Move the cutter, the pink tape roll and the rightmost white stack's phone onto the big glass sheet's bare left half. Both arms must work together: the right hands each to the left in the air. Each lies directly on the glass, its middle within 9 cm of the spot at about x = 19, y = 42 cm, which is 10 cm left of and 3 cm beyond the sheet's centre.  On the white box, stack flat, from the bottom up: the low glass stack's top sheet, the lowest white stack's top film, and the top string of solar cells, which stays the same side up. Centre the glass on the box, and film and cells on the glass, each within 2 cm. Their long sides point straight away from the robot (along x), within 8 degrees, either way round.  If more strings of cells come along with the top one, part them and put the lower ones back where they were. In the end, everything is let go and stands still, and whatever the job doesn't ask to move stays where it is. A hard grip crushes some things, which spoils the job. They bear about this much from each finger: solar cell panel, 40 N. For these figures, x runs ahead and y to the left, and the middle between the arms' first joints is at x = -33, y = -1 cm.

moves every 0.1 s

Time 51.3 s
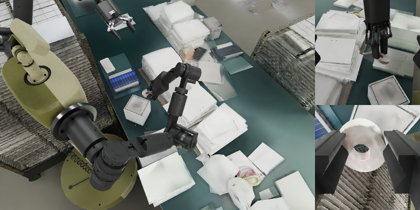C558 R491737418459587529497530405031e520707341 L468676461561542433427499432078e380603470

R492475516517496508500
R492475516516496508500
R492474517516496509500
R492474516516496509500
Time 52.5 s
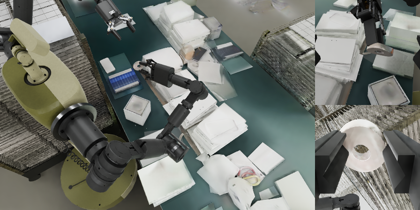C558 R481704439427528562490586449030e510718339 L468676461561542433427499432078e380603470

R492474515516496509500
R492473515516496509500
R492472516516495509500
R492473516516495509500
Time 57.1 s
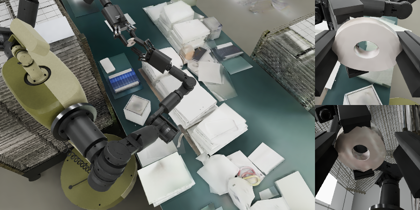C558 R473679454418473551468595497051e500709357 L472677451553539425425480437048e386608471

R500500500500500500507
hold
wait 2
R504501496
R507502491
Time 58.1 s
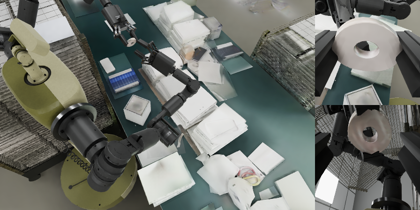C558 R479676446418473551467594497060e502711354 L472677451553539425425480437048e386608471

R517485479500500500512
R504497495500500500505
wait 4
L500502501e500500500
L501506503502500499490e501501501
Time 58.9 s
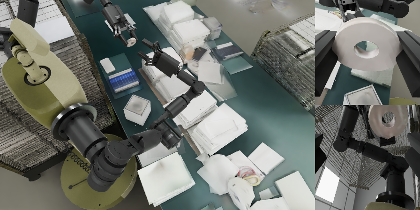C558 R482673443418473551467594497066e504712352 L473678451553540425425481437048e386609471

L503512506505500497490e502502502
L505518510507500496490e503505503
L506524514508501496490e505508505
L506530517510501496490e506510507
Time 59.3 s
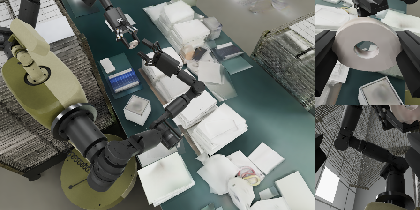C558 R482673443418473551467594497066e504712352 L475686456555544429423493436048e388611472

L506536519513502495490e505510507
L505540522514503494490e506512508
L504544525516503494490e507514509
L503548527517504495490e507515508
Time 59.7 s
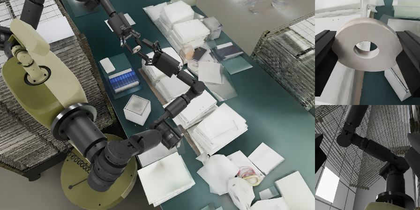C558 R482673443418473551467594497066e504712352 L477701464556553437421512440048e390615475

L502551529518505495490e508517509
L499555530520506495490e508518510
L496557531521508495490e507519510
L493558533521510496490e507521510
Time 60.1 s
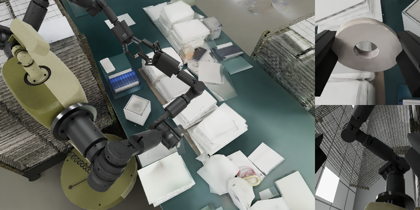C558 R482673443418473551467594497066e504712352 L476727478555567450417537459048e393624479

L491559534522511497490e507522510
L488559534522512498490e507521509
L485557534522513499490e506522508
L482556534522514499490e505521507
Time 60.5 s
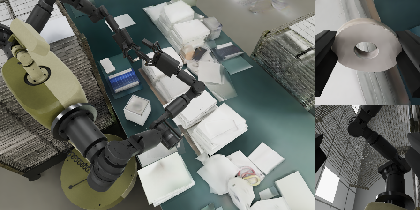C558 R482673443418473551467594497066e504712352 L470752493549580465413549492048e396633483

L479556534521515500490e505523508
L477554533521516502490e505523507
L476551532521517503490e504522506
L475548531519517504490e503523506
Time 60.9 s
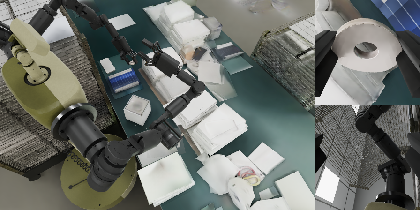C558 R482673443418473551467594497066e504712352 L462771505541589479415546525048e398642486

L473545530518517504490e503523506
L473541527517518504490e502521504
L474539526516517505490e502521504
L475535525515516506490e501520504
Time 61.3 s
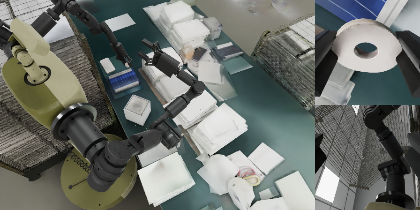C558 R482673443418473551467594497066e504712352 L451789517532595493424530557048e399651488

L475531522513516506490e501518503
L477527520512515506490e500516502
L479523518510513506490e500515502
L482519515509512505490e500513502
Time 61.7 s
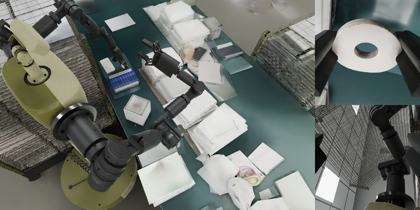C558 R482673443418473551467594497066e504712352 L441801526523597504437511577048e399658489

L484516512507510504490e500511501
L488512509505507503490e500509501
L491508507504506502490e500506501
L495504505502503501490e500503500
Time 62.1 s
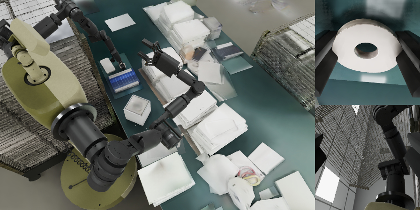C558 R482673443418473551467594497066e504712352 L436806530519598510449501586048e399662489

L499502502e500502500
hold
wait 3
L500501500
L500502500
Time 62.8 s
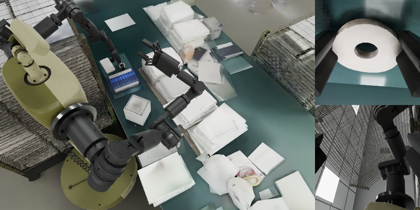C558 R482673443418473551467594497066e504712352 L435807531519598511449501586048e399662489

hold
L500502500
L500502500
L500502500
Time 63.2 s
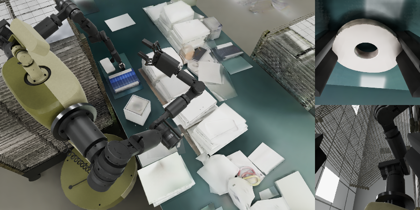C558 R482673443418473551467594497066e504712352 L435807531519598511449501586048e399663489

L500502500
L500503500
hold
L500501500
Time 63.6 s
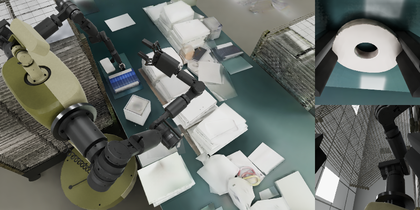C558 R482673443418473551467594497066e504712352 L435808531519598511449500586048e399664489

L500502500
L500502500
L500500500
hold
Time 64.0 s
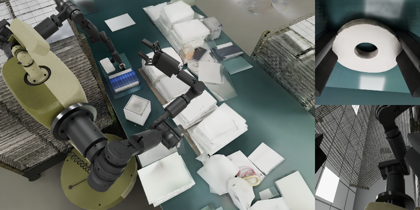C558 R482673443418473551467594497066e504712352 L435809531519598511448501586048e399664489

hold
L499499499
L499498499
hold
hold
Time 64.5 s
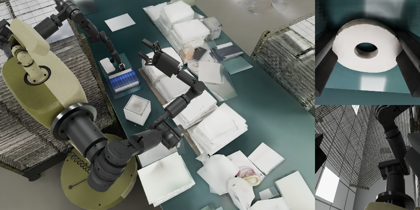C558 R482673443418473551467594497066e504712352 L435808531519598511449500586048e399664489

hold
L500500500500500500521
L500500500500500500521
L500500500500500500519
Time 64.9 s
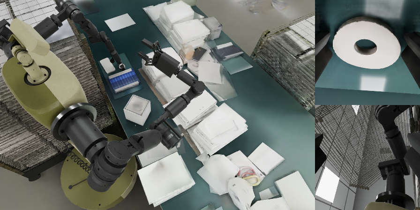C558 R482673443418473551467594497066e504712352 L435808531519598511449500586064e399664489

L500500500500500500507
hold
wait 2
L500485500
L500470500
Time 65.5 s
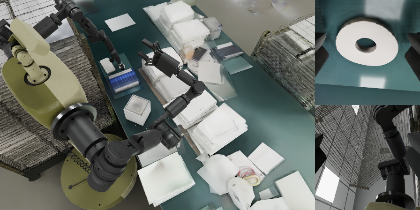C558 R482673443418473551467594497066e504712352 L434804530519598510448501586067e399660489

L501463501500500500476
L501463501500500500476
L501479501500500500482
L502495500
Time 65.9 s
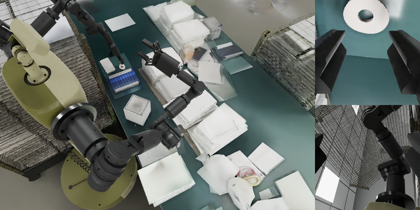C558 R482673443418473551467594497066e504712352 L435793531519598511448501585039e399650487

hold
hold
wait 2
L501499499e499498501
L503496497499497499500e498496501
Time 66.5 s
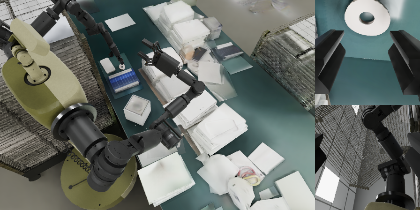C558 R482673443418473551467594497066e504712352 L435793530519598510448501585040e399649487

L506493494497494497500e499494500
L510488492495492496500e499492499
L513484488492489495500e498490499
L516480485491488495500e498487499
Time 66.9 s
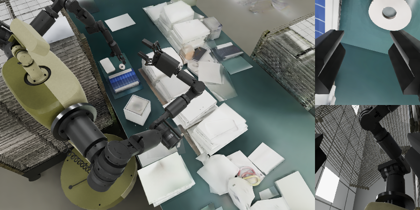C558 R482673443418473551467594497066e504712352 L440788526524597504437512576040e398646487

L518477483490486495500e497485498
L520473481488484494500e497483497
L521468478486483494500e496482497
L523464476485482494500e495480496
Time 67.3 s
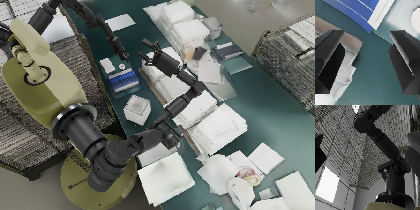C558 R482673443418473551467594497066e504712352 L448776517532595493421530554040e397639485

L524461474484482494500e495479495
L524457472482481494500e494479495
L523454471481482495500e493479495
L522450470480482496500e493478494
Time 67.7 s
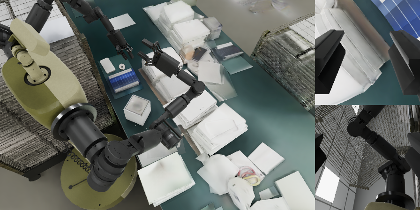C558 R482673443418473551467594497066e504712352 L457760507542589481414545523040e395631483

L520449470479482497500e492478493
L519445468478483498500e491478493
L518443468478485499500e491478492
L515443468478486499500e491479492
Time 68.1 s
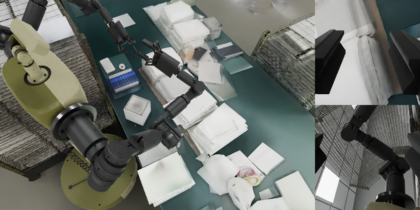C558 R482673443418473551467594497066e504712352 L466734492553577464415548479040e391621480

L512442467477487500500e490480491
L510443469478489501500e490481491
L507443469478490501500e490481491
L504445470479491502500e489482491
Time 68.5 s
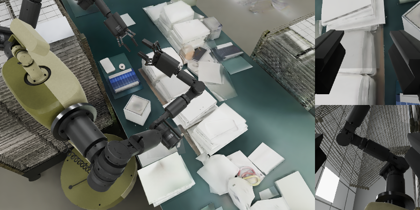C558 R482673443418473551467594497066e504712352 L470710479559563450421534449040e387613476

L502447472480493503500e489483491
L500450474482495503500e490485491
L498454476484495503500e491486491
L497459478485496503500e491487492
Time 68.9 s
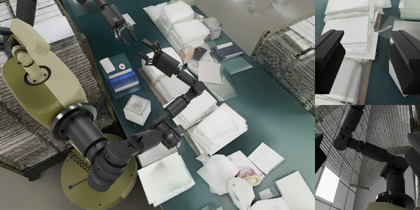C558 R482673443418473551467594497066e504712352 L470689468562551440425514435040e383606472

L496465482487498503500e493491494
L495470484489499503500e494492495
L496477487491499502500e495493496
L497483491494499502500e496495497
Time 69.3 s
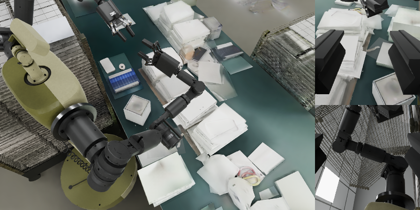C558 R482673443418473551467594497066e504712352 L469678462562543434427501432040e381604470

L498490495497500501500e497497498
L499497498e499499499
hold
hold
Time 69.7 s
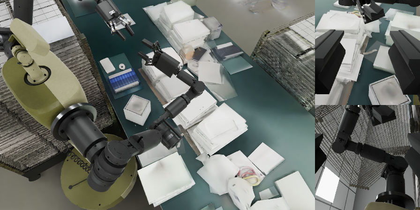C558 R482673443418473551467594497066e504712352 L468676461561542433427500432040e380603470

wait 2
R499502501500500499500e501499500
R493506502501499496500e501498501
R486511503503499491500e501497502
R480516504504498487500e501496502
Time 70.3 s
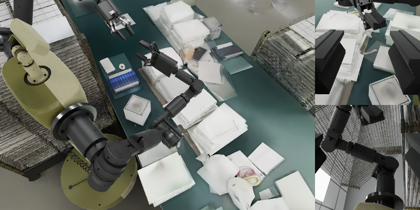C558 R479676444417478550473596499066e504711352 L468676461561542433427500432040e380603470

R474523504504497484500e502495502
R471529504505496480500e502494502
R469536503507495477500e503493503
R469541500509493475500e503492503
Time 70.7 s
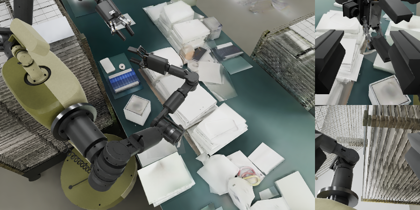C558 R465691445410502543507599509066e505708354 L468676461561542433427500432040e380603470

R471547498510491473500e503491503
R475552495510489471500e504490504
R481557491511487470500e504490503
R488558489511485470500e504490503
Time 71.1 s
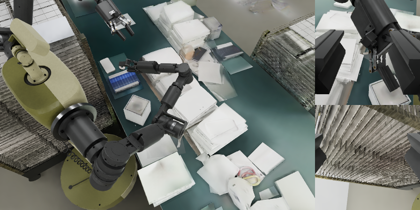C558 R456711443410531532540587528066e507704355 L468676461561542433427500432040e380603470

R495561486511483469500e504489503
R504561483511481469500e505490502
R513560481510479470500e505489502
R522556481510478471500e506488502
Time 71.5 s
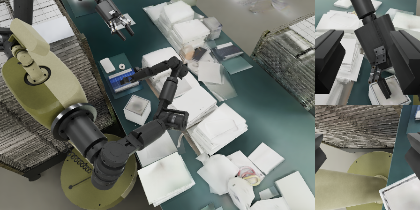C558 R459740435429569514562551560066e509699356 L468676461561542433427500432040e380603470

R530553480508477471500e506489501
R536547480506476473500e505488502
R541540480505476475500e505488502
R544534481503477476500e505489501
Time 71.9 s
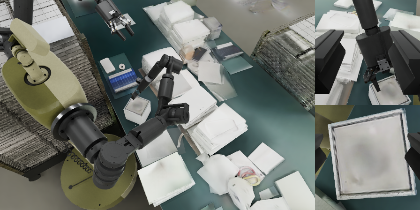C558 R472757428454589503552524582066e511695357 L468676461561542433427500432040e380603470

R544527484501478479500e504489502
R543521486500480482500e503490502
R540515488500482484500e504492500
R536511489499485486500e504493500
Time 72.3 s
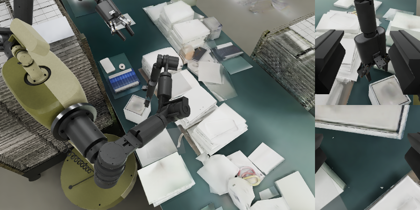C558 R492768421484599493526511596066e513691357 L468676461561542433427500432040e380603470

R530507492499488489500e503494500
R521504495499491492500e502496500
R512502497499495495500e501497501
R505501499e500499500
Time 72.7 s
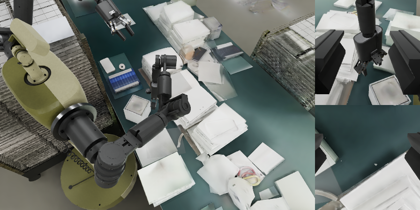C558 R500769419496599491516510598066e513689357 L468676461561542433427500432040e380603470

hold
hold
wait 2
R495518480494495500500e496509499
R485552435480483499500e485527498
